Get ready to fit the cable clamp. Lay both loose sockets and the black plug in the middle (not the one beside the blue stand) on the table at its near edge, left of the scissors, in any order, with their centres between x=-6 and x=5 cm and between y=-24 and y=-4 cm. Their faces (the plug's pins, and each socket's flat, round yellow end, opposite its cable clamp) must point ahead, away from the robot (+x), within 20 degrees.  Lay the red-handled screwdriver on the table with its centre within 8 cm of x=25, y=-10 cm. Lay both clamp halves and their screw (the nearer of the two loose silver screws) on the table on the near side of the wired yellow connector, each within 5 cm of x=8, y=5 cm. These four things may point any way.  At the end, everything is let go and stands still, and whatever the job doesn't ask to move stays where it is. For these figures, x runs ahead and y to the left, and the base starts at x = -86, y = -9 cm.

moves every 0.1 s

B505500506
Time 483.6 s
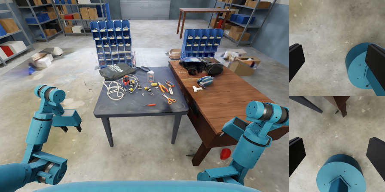C541 R605644335501596527574517435072e578635289 L394653355502600505600498501072e388629299 E500541

L501498503 B510499508
R501501499 L501498503 B515499511
L501499501 B518498512
B519498513
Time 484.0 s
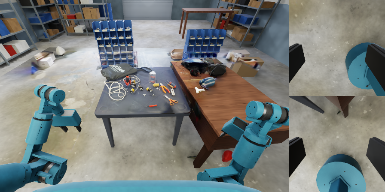C541 R606648332501596527574517435072e579639287 L394657354502600505600498500072e388633297 E500541

L501499502 B519498513
B519497513
B519497514
B519497514
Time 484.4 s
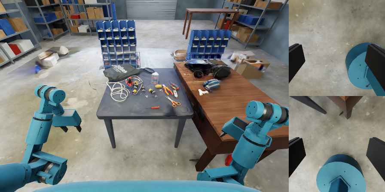C541 R605650338501596527575517436072e578641292 L393659357502600505600498501072e387635300 E500541

B519497514
B519497513
B519497513
B519497513
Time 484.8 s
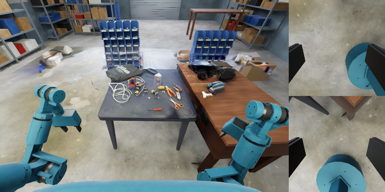C541 R606650332501596527574517435072e579642287 L395659352502600505600498501072e389635296 E500541

B519497513
B519497514
B519497514
B519497514
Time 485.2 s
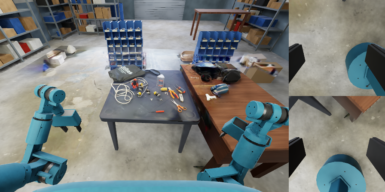C541 R607652330501596527574517435072e580644284 L395662350502600505600498501072e389638293 E500541

B519497513
B519497513
B519497514
B519497514
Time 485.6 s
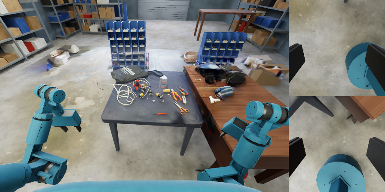C541 R606648336501596527574517436072e579640291 L394657356502600505600498501072e388633300 E500541

B519497514
B519497513
B519498513
B519498513
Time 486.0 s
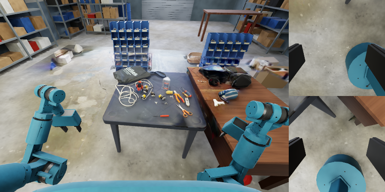C542 R611650327501596527574517435072e583642282 L399659350502600505600498500072e393635293 E500541

B519498513
B519498514
B519498514
B519499514
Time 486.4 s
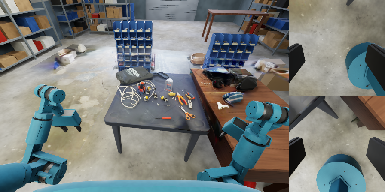C541 R610650335501596527575517436072e583642289 L398660354502600505600498502072e393636297 E500541

B519499514
B519499513
B519499513
B519499513
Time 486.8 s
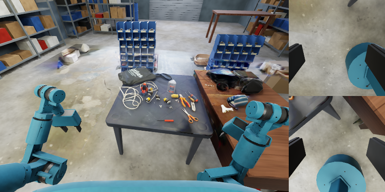C541 R604651336501596527575517436072e577643290 L393660355502600505600498501072e387636299 E500541

B519500514
B519500513
B520500513
B520500514
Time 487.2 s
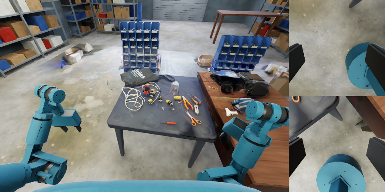C541 R606652331501596527574517435072e579644285 L395661353502600505600498500072e388637296 E500541

B520499514
B520499514
B519499513
B519500513
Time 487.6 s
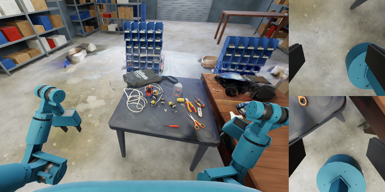C541 R609648335501596527574517435072e582640290 L398657358502600505600498500072e391633301 E500541

B519500513
B519500514
B519500514
B519499514
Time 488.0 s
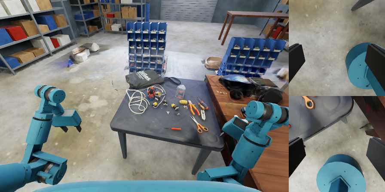C541 R611648332501596527574517435072e584640286 L399657353502600505600498501072e393633296 E500541

B519499514
B520499513
B520500513
B520500513
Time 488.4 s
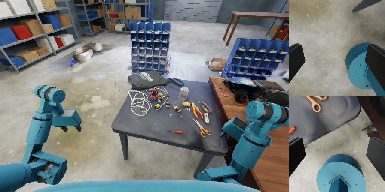C542 R605649331502596527573517434072e578641285 L394659355502600505600498499072e387635298 E500541

B520500513
B519499514
B519499514
B519499514
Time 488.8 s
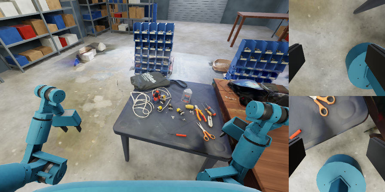C541 R605649333501596527574517435072e578641288 L394658355502600505600498500072e387634299 E500541

B519500514
B520500514
B520500513
B520499513
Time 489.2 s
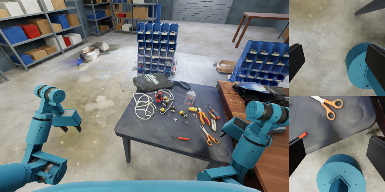C541 R608650332501596527574517435072e581642287 L396659353502600505600498500072e390635297 E500541

B520499513
B519499514
B519499514
B519500514
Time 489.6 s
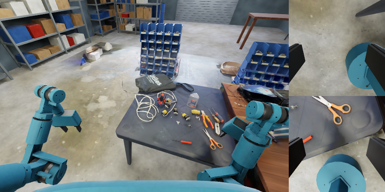C541 R609650336501596527574517436072e582642290 L398660355502600505600498501072e392635299 E500541

B519500514
B520500514
B520499513
B520499513
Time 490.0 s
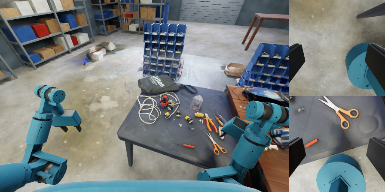C541 R603650329501596527574517435072e576641284 L392659351502600505600498500072e385635295 E500541

B520499513
B519499513
B519500514
B519500514
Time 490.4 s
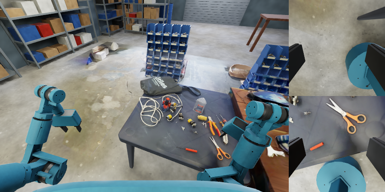C541 R607652334501596527575517436072e581644288 L396661353502600505600498501072e390637297 E500541

B519500514
B520499513
B520499513
B520499514
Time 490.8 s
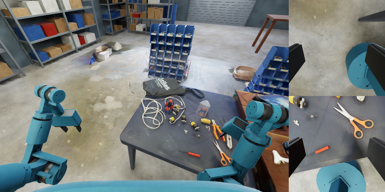C541 R612648332501596527575517437072e586640285 L400657348502600505600498503072e395633291 E500541

B520499514
B520499514
B519499513
B519499513
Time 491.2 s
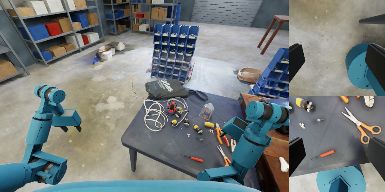C541 R607647335501596527574517435072e580639290 L395657356502600505600498501072e389632299 E500541

B519500514
B520500514
B520500514
B520499513
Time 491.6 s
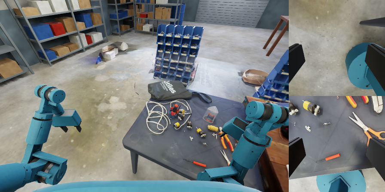C541 R607649333501596527574517435072e580640288 L396658355502600505600498501072e390634298 E500541

B520499513
B520499513
B520499514
B519499514
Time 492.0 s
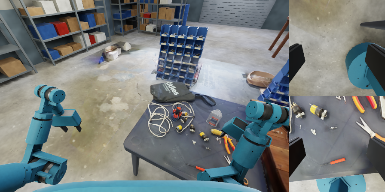C541 R605649330501596527574517435072e578640284 L394658350502600505600498501072e388634294 E500541

B519499514
B519499514
B520499514
B520499514
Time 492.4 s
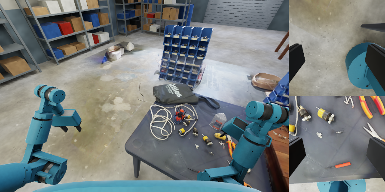C541 R608647333501596527574517435072e580639288 L396656356502600505600498500072e390632299 E500541

B520500513
B520500513
B520500513
B520499514
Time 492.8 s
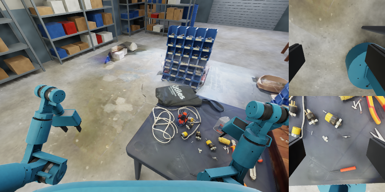C542 R606653332501596527574517435072e579645286 L394662352502600505600498501072e388638296 E500541

B520499514
B515499510
B509500506
hold
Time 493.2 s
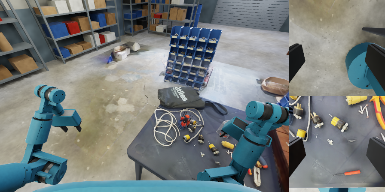C541 R609650334501596527575517436072e582642288 L397659353502600505600498502072e391635296 E500541

hold
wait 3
R500501500e500500499
R500502500500503501500e501501498
R501504499499506501500e502502497
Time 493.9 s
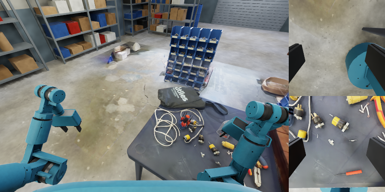C541 R609650334501596527572518433072e582642288 L397659353502600505600498502072e392635296 E500541

R502507500498507501500e502503496
R502509500498509502500e503504495
R502510499498512503500e504505493
R502512499498514503500e505506492
